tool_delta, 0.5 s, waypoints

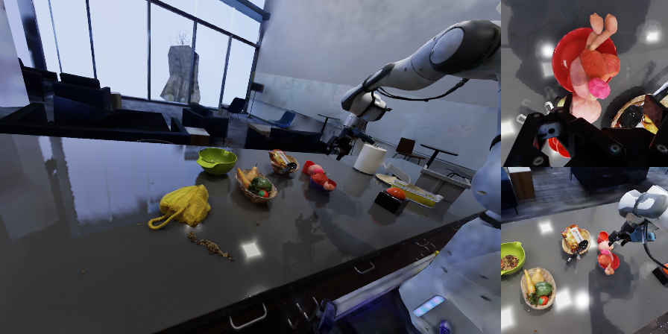R 500 242 900, -23 97 -8, -92 -25 -29, 84. Camera 425, 9 40 91, 98 -22 0

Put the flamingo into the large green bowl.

R480485590500501496500
